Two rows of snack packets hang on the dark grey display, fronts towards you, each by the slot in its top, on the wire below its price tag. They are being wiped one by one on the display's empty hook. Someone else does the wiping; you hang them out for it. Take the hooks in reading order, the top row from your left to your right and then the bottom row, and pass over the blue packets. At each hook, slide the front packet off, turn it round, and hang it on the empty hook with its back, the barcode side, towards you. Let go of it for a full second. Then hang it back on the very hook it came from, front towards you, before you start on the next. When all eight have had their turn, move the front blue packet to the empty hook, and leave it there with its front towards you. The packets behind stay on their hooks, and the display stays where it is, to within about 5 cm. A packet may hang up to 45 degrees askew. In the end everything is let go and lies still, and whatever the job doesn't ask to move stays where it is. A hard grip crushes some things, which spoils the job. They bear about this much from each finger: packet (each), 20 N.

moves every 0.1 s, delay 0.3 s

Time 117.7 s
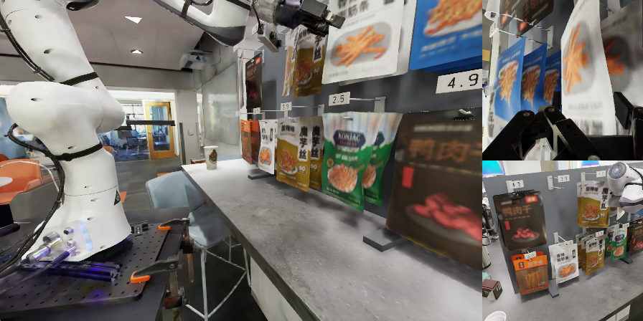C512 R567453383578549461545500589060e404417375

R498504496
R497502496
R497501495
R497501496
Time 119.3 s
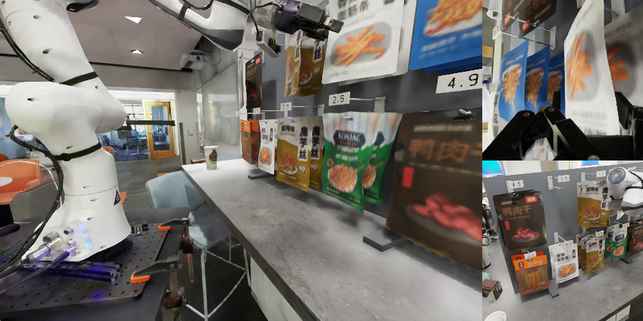C512 R566455383578547459547500588060e403417376

hold
hold
hold
hold
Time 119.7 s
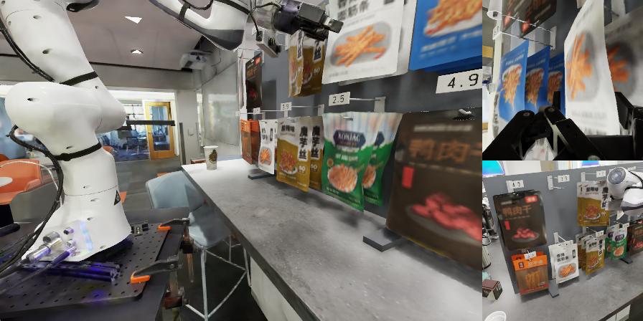C512 R566455383578547459547500588060e403417376

hold
hold
hold
hold
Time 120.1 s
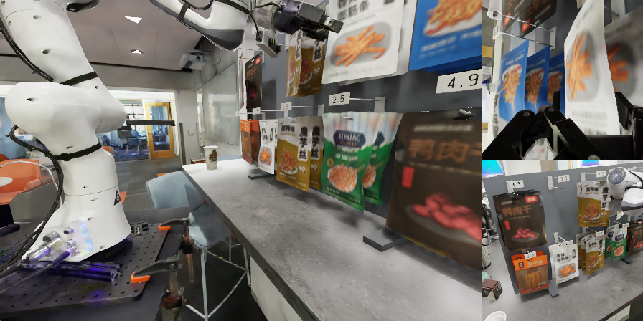C512 R566455383578547459547500588060e403417376

hold
hold
hold
hold
